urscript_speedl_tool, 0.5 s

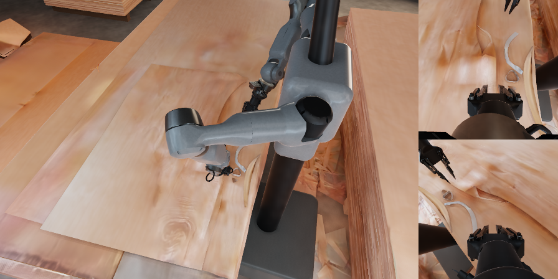R 171 1029 1024, -37 91 -20, -48 0 88, 25. L 52 1073 748, 9 91 42, 98 0 -20, 35. Camera 1106, 0 75 67, 100 0 0

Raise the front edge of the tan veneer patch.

speedl(in_tool([0.001, 0.000, 0.000, 0.00, 0.00, 0.00]), a=5) # right
rq_move(181) # right
speedl(in_tool([-0.011, -0.003, 0.019, 0.00, -0.01, 0.02]), a=5) # left
rq_move(154) # left
